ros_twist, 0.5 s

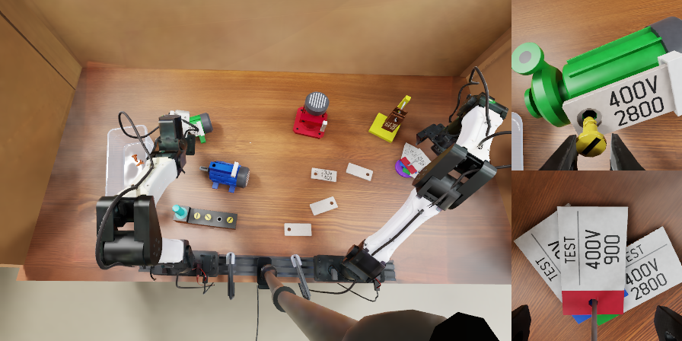R 368 -521 90, 0 2 -100, -85 -53 -1, 79. L 388 296 114, 67 20 -72, 6 -97 -21, 19. Camera -37 23 930, 36 2 -93, 4 -100 -1

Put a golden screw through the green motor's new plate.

right_twist: {linear: {x: 0.000, y: 0.000, z: 0.000}, angular: {x: 0.00, y: 0.00, z: 0.00}}
right_gripper: {position: 0.080}
left_twist: {linear: {x: 0.002, y: 0.005, z: 0.000}, angular: {x: -0.01, y: 0.00, z: 0.02}}
left_gripper: {position: 0.014}
